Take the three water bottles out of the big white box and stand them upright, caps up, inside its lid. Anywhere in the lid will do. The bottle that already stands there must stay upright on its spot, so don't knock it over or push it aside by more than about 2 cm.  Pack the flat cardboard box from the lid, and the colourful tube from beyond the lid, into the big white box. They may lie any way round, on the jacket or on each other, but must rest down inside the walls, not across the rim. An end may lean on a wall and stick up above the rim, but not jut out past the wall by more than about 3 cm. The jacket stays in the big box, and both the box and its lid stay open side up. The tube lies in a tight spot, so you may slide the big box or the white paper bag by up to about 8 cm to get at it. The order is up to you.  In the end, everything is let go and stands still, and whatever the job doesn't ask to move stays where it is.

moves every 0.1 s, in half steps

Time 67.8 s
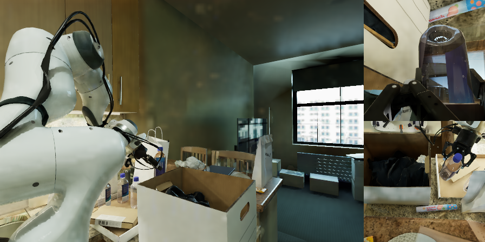C500 R470565492567570526455509589063e417455379

R475572506515490496490
R480558504512492497490
R480562504512492497490
R482564505512492497490
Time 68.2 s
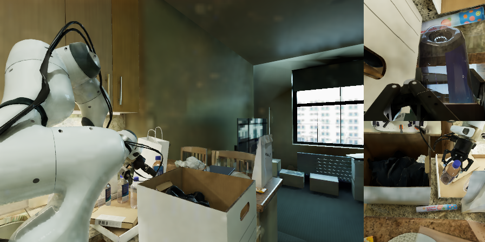C500 R467578493566568532451507587063e412462383

R481570509514492498490
R486554507512494497490
R489554510513494495490
R489556515513494495490
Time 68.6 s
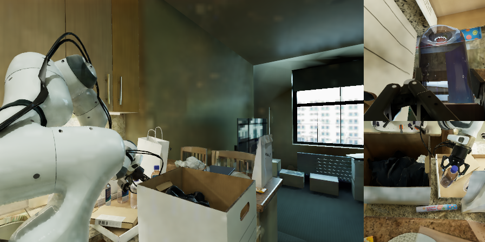C500 R465590493565567535448505585063e407470387

R488560517513494495490
R490548517513494495490
R492540518511496494490
R492530518511496496490
